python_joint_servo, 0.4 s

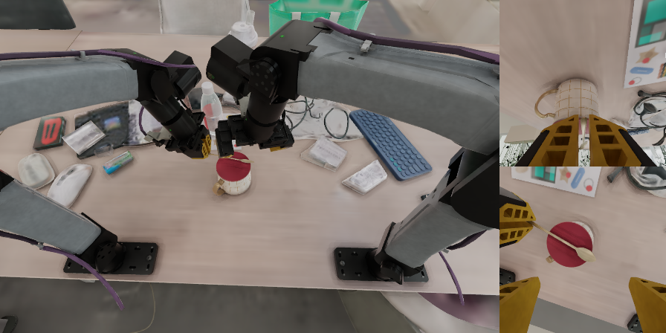R joints 56 101 92 -70 1 41, 207 -6 166, 12 16 -98, 27 -95 -12, 92. L joints -29 92 66 -56 20 -108, 240 110 100, -6 -36 -93, 98 -22 3, 6. Camera -70 -8 566, 50 1 -86, 2 -100 1
right.servo_j([0.976, 1.755, 1.605, -1.218, 0.009, 0.708])
right.gripper.move(0.092)
left.servo_j([-0.509, 1.607, 1.149, -0.979, 0.351, -1.877])
left.gripper.move(0.006)

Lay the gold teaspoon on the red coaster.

right.gripper.move(0.093)
left.servo_j([-0.506, 1.607, 1.112, -0.973, 0.357, -1.875])
left.gripper.move(0.022)
